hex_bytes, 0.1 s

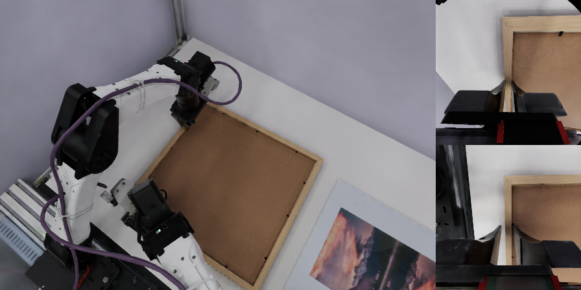R -166 727 146, -49 81 31, 55 2 83, 31. L -96 730 445, 2 97 23, 84 11 -53, 16. Camera 756, 0 89 45, 100 0 0

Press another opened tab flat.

80F8087E080180D7FDA41800800800800800800FFF
